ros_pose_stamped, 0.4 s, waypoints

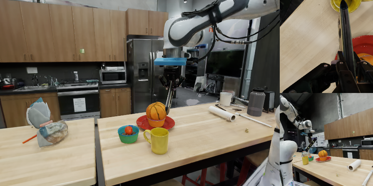R 443 103 274, -1 0 -100, 87 49 -1, 15. Camera -43 649 451, 79 -57 -24, -59 -81 -1
pose: {position: {x: 0.4427, y: 0.1033, z: 0.2744}, orientation: {x: -0.507, y: -0.862, z: 0.000, w: 0.005}}
gripper: {position: 0.0152}

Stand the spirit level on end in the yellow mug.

pose: {position: {x: 0.4240, y: 0.1857, z: 0.2661}, orientation: {x: -0.489, y: -0.847, z: 0.106, w: -0.181}}
gripper: {position: 0.0000}
